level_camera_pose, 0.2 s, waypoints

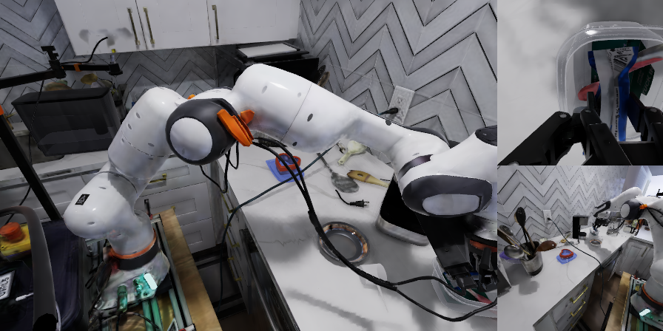R 471 490 283, 32 95 -6, 18 0 98, 35. Camera 572, -1 57 82, 100 2 0
R618622321532595494518500598035

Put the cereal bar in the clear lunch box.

R619628320534594493518500598000
